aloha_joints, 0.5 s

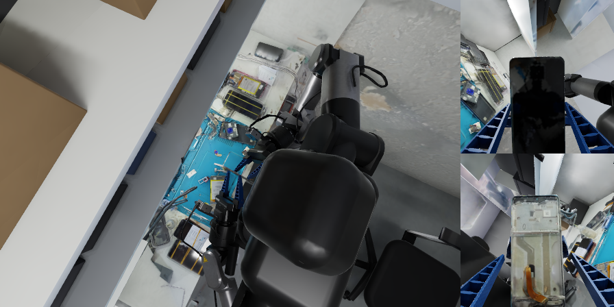R joints -29 -77 100 -118 141 64 134, 163 -66 191, 36 91 21, 50 0 -86, 98. L joints 13 42 -38 -126 -39 -34 -27, 186 -43 206, 30 -94 17, -50 0 86, 76. Camera 180 -3 940, 7 -14 -99, -89 -45 0
[0.229, 0.736, -0.664, -2.196, -0.685, -0.589, -0.476, 0.75, -0.498, -1.342, 1.739, -2.056, 2.454, 1.117, 2.339, 0.97]

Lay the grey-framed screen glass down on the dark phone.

[0.229, 0.736, -0.664, -2.196, -0.685, -0.589, -0.476, 0.65, -0.495, -1.327, 1.735, -2.065, 2.445, 1.098, 2.324, 0.97]
